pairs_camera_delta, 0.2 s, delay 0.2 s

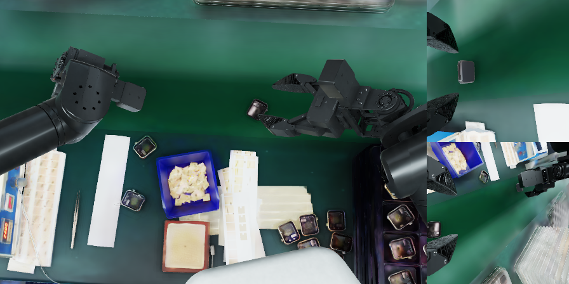R 105 -78 957, -71 -16 68, 43 -87 25, 63. L -335 -101 1084, -45 10 88, -24 94 -23, 63. Camera 1089, 0 -25 -97

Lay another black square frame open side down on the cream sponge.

R: position x=+0 y=+0 z=+0 rotation rx=+0.0 ry=+0.0 rz=+0.1 grip=+1 | L: position x=-10 y=+2 z=+20 rotation rx=-0.2 ry=+0.0 rz=-0.1 grip=+1
